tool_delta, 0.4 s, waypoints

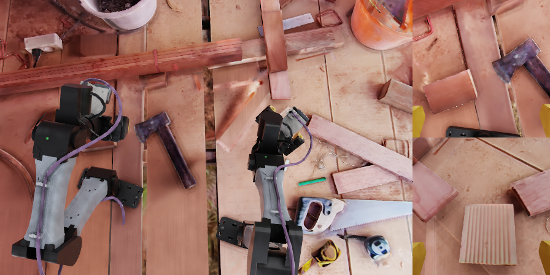R 238 1006 261, 49 64 59, 70 11 -70, 93. L -272 879 237, 8 91 40, 98 0 -19, 93. Camera 1097, 0 98 21, 100 0 0

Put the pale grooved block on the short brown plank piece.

R469507562486482494501 L500500500500500500501
